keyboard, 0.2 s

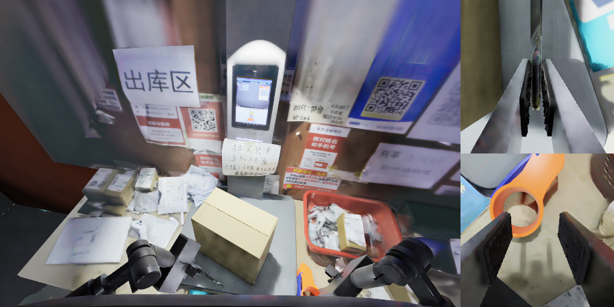R 323 810 226, -10 98 17, 81 -2 58, 39. L -118 864 299, 38 91 16, -48 34 -81, 8. Base. Camera 924, 0 68 73, 100 0 0

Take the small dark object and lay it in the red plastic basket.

R> a56 f2 s10 i2 q5 l2 x2 L> d2 s1 x8
